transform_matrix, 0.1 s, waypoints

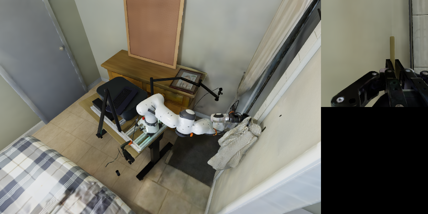R 696 527 260, 88 31 35, 33 -94 -1, 9. Camera 652 -603 1281, -46 51 -73, 74 67 0
matrix: -0.329 0.333 0.884 0.696 -0.121 -0.943 0.310 0.527 0.937 -0.005 0.351 0.260; gripper: 0.009

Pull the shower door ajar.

matrix: -0.325 0.307 0.894 0.630 -0.108 -0.952 0.288 0.523 0.940 -0.003 0.343 0.262; gripper: 0.000
